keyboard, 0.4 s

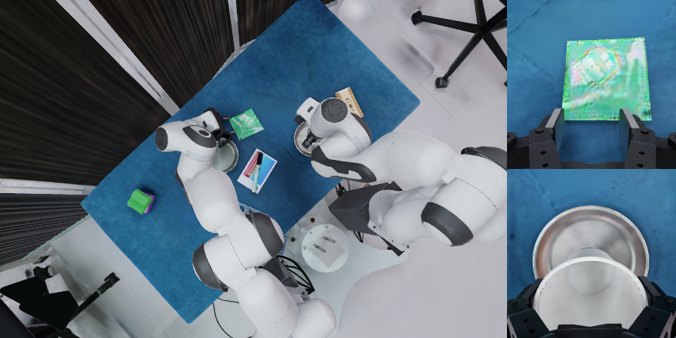R 208 1402 262, 0 100 0, 66 0 75, 72. L -94 1461 299, 55 79 27, 45 0 -89, 45. Camera 1496, 0 99 10, 100 0 0

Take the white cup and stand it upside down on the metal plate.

R> x1 L> a1 f1 w1
